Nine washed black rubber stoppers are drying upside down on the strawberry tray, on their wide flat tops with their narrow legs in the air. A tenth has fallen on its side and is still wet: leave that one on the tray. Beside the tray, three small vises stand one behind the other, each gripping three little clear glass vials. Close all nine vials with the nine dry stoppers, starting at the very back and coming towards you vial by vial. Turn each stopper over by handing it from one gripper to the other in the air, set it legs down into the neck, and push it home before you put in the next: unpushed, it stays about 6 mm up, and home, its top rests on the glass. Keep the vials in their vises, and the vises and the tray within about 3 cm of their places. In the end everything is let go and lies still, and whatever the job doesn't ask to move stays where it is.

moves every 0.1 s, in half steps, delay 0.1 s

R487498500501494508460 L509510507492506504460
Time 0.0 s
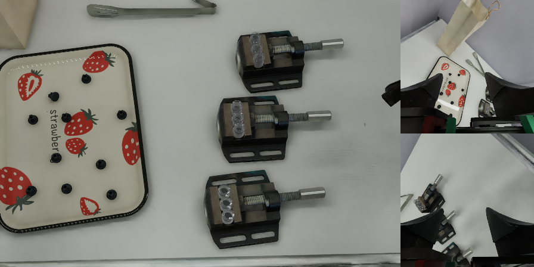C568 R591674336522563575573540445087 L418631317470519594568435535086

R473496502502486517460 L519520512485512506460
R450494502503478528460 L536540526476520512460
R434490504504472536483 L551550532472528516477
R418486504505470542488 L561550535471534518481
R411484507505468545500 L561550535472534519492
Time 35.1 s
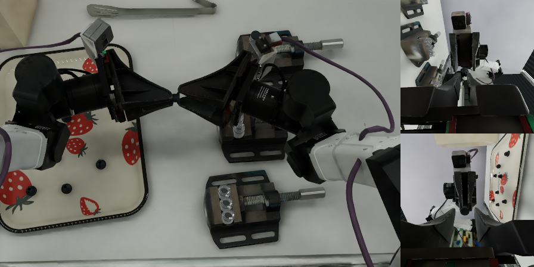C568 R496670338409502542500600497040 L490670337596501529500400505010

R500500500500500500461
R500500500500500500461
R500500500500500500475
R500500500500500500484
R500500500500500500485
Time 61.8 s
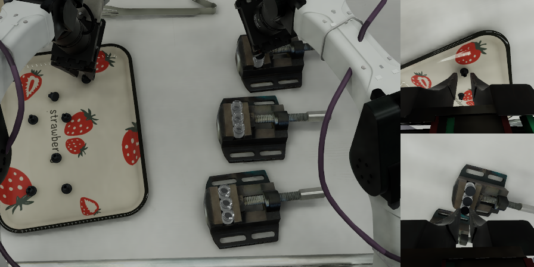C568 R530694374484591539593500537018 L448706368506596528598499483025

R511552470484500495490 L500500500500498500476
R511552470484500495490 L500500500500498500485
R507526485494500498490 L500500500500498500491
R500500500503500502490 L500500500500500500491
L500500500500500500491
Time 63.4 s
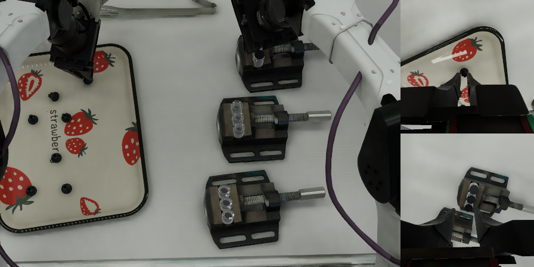C568 R529689373475588541593509537040 L449703366514596526598490483010

R470446454486512560500 L547384476507494437491
R460446451486510563500 L560392466503496434491
R454444451487510566500 L565404452499496433491
R450446453487510566500 L566416448496496434491
R452448455487510566500 L566420448497496432491
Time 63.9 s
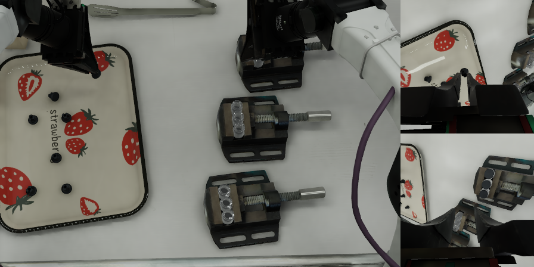C568 R526683364452580537587540528040 L455691361542587526591460488010

R450448456487510566500 L569418457500494432491
R449446458488510567500 L568414462504494430491
R451444459488510567500 L570410466507494429491
R451442462488510567500 L570410466507494429491
R450440463490510568500 L571410467507496429491
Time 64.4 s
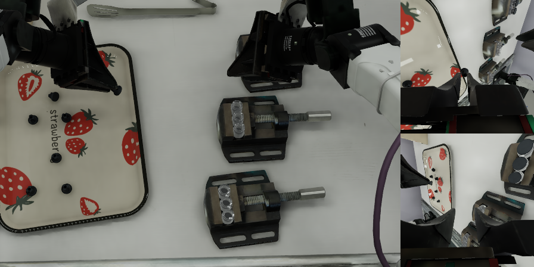C568 R519680353431563535571568517040 L465686350567570523573432497010

R450440466490508568500 L571410467508496428491
R447442467490508568500 L574412467508498428491
R448438469491508567500 L574410467510498429491
R442438467493506568500 L580406469511500430491
R439434468494504566500 L580404469514502430491
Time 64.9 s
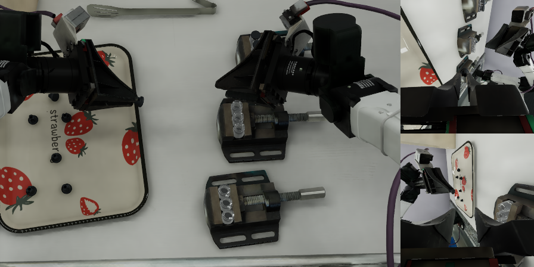C568 R512678345416540538544590504040 L475682342585545526545411507010

R454436481499502553500 L558410482516502444491
R457438490499504553500 L551412487518502445491
R462450496496506550500 L546412490518502445491
R469472494494504541500 L538428487516504454491
R474486500491504534500 L534446486512506461491
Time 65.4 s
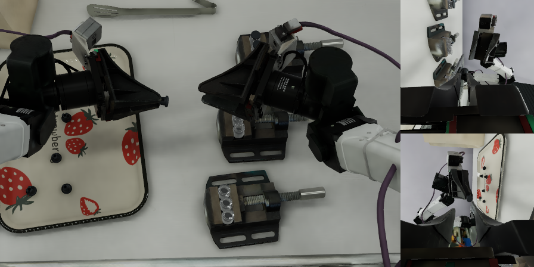C568 R504671339409514540516599501040 L486676339593518530516402509010

R481484508494506531500 L526452490512504466491
R480484510497506523500 L516456490514504475491
R478494506496504515500 L510466487512504481491
R480498502497504508500 L503470490511502489491
R482502504496504505500 L502474491511502493491
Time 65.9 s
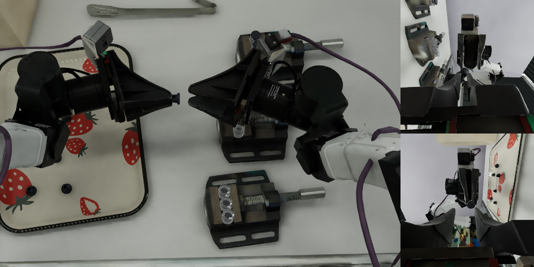C568 R500669338408502540502600499040 L490672339595504530502400508010

R482508506496504502500 L502484491508502496491
R485512506494504501500 L502488491508502496491
R487514507494504501500 L502490491507502498491
R488514509493504499500 L501492493506502499491
R491514511493504499500 L501494496
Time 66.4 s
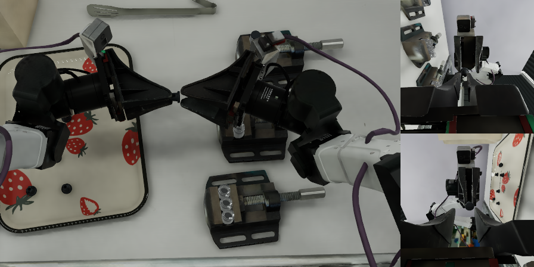C568 R497667337408500540500600500040 L490670338595501530499400505010

R494514511493502499500 L500496497
R496514512493502499500 L500496497
R496514512493502499500 L500496497
R496516512493502499500 L500496497
R496512512 L500496497
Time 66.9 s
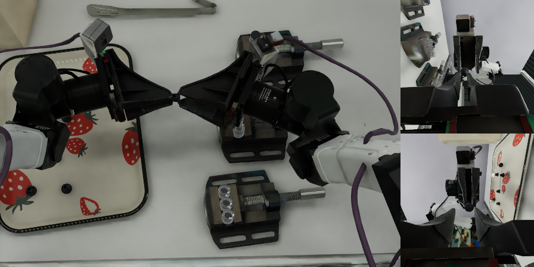C568 R496668337409501541500600499040 L490670338596501529499400505010

R495506509 L500496497
R497496508 L500496500
R496492505
R496492505
R498494503
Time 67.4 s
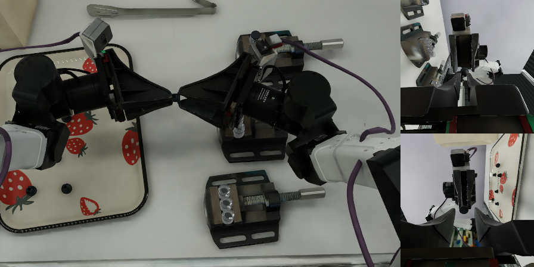C568 R496670338409502542501600496040 L490670338596501529500400504010

hold
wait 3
R503504500
R504504501
R504504501
R504504501
